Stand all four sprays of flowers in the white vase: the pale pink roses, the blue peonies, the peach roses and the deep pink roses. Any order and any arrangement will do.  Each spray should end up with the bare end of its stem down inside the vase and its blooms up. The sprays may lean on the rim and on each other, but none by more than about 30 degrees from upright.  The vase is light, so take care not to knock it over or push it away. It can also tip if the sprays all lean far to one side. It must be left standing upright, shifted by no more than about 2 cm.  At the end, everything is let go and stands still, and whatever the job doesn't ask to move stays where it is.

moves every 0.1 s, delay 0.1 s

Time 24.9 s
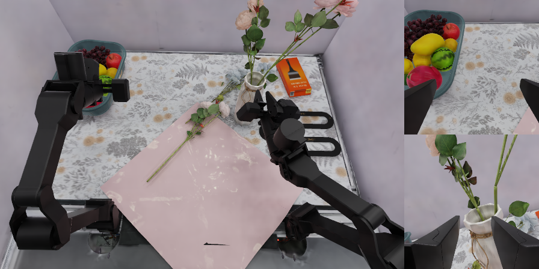C563 R543646360482505598590540514032 L428645367501565576600499500086

R474514494476495509500
R471517495474497508500
R470518496472500508500
R466520496470501507500
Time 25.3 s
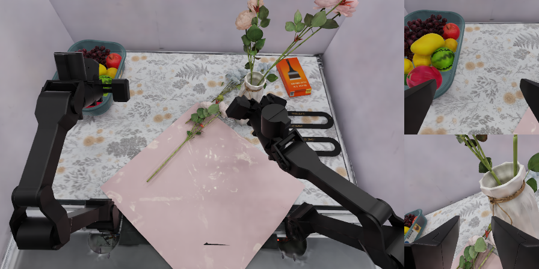C563 R533651358476532592585553504032 L428645367501565576600499500086

R466519497470502506500
R465521496469503504500
R463522495468504503500
R463523495469504501500
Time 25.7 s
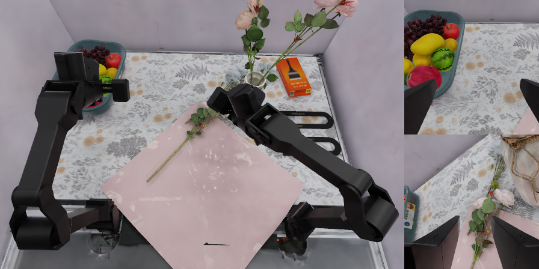C563 R517660356476569569579554473032 L428645367501565576600499500086

R463524495469504500500
R465523496470503499500
R467524495471502498500
R470527495474502497500
